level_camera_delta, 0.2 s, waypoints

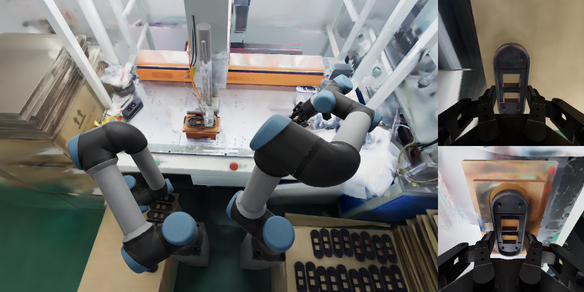R 347 883 665, -46 89 3, -6 0 -100, 44. L -524 1287 451, -30 94 14, -15 10 -98, 44. Camera 983, 0 86 52, 100 0 0

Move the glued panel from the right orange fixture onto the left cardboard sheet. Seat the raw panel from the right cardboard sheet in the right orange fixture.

R500500500500500500465 L500501500500500500466
